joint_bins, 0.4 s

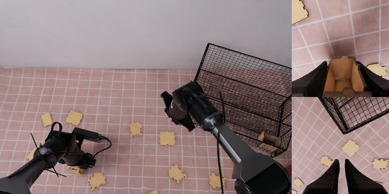R joints 29 108 -93 -2 69 83, 363 -87 154, 15 9 -98, -77 -62 -17, 11. L joints -14 94 -44 -4 44 3, 240 237 33, -3 2 -100, -26 -97 -1, 51. Camera 18 8 939, 47 0 -88, 0 -100 1

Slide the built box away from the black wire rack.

128 128 128 128 128 128 29 150 134 137 125 111 132 101
